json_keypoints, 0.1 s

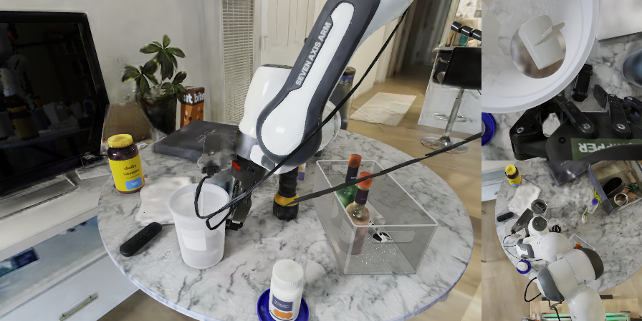R 552 287 37, 15 21 -97, 79 -62 -1, 54. Camera 148 597 444, 69 -57 -45, -63 -77 0
{"arm": {"points": [534.7, 262.1, 153.1, 523.2, 310.2, 37.6, 581.6, 264.1, 36.5]}}

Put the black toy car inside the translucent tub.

{"arm": {"points": [538.9, 264.4, 142.4, 530.9, 312.8, 26.8, 587.9, 265.6, 26.7]}}
